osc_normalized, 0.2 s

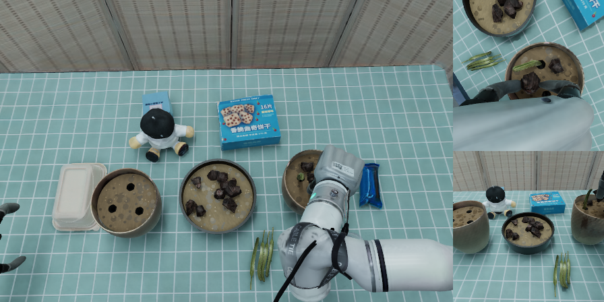R 426 -212 182, 0 23 -97, 87 -48 -11, 21, tips 1 105 118, -9 128 142, -13 84 77, -31 89 70, -47 89 61. L 334 414 173, 46 -36 -81, 88 4 48, 96, tips -1 70 144, 10 156 152, 17 85 87, 30 82 75, 47 84 65. Camera 220 -23 861, 39 0 -92, -3 -100 -1

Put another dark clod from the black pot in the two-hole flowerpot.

[-0.004, -0.003, -0.143, 0.000, 0.000, 0.000, 1.00, 0.000, 0.000, 0.000, 0.000, 0.000, 0.000, 0.000, 0.000, 0.000, 0.000, 0.000, 0.000, 0.000, 0.000, 0.000, 0.000, 0.000, 0.000, 0.000, 0.000, 0.000, -0.98, 0.000, 0.000, 0.000, 0.000, 0.000, 0.000, 0.000, 0.000, 0.000, 0.000, 0.000, 0.000, 0.000, 0.000, 0.000]
